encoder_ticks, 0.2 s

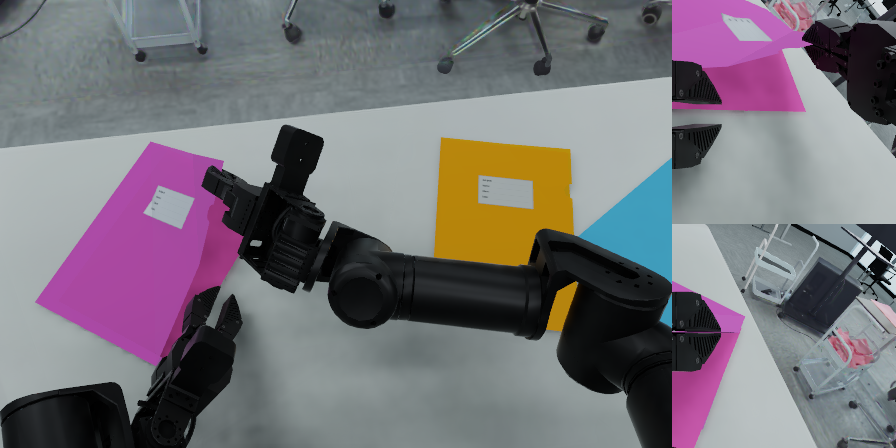R joints -54 -17 81 -94 -107 -18 -45, 548 154 96, 70 50 -51, 4 -74 -67, 1. L joints -15 72 -54 -146 53 42 50, 371 163 36, 80 -13 -59, -47 -74 -47, 20. Camera 165 12 770, 39 -4 -92, -11 -99 0
1439,1849,2975,976,834,1842,1539,1,1879,2867,1431,391,2648,2522,2622,20

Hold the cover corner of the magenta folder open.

1439,1849,2975,976,834,1842,1539,0,1876,2901,1455,309,2721,2545,2682,19
